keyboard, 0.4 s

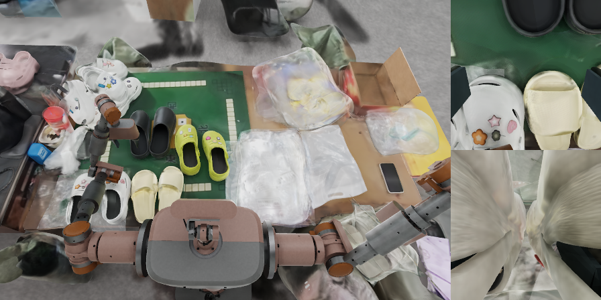R 605 1067 213, -47 82 -31, -54 1 84, 43. L -419 1028 608, 0 100 -2, 100 0 1, 78. Camera 1900, 2 87 49, 100 -2 0

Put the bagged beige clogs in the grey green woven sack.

R> a1 f85 s1 x43
